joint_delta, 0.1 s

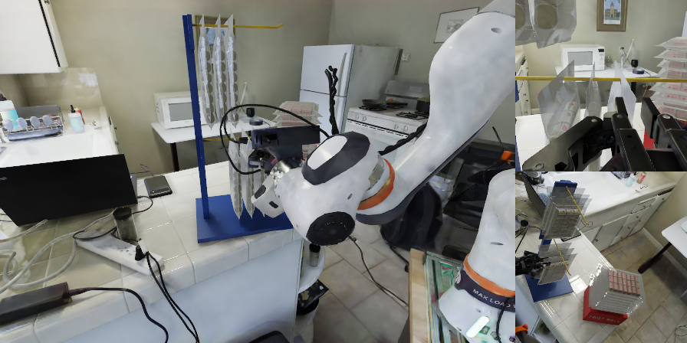R joints 1 -1 38 -134 -94 95 -47, 555 109 246, 69 -72 1, -72 -69 -1, 21. Camera 264 652 466, 46 -78 -42, -86 -51 0

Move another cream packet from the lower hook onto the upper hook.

R488502489502482528501501
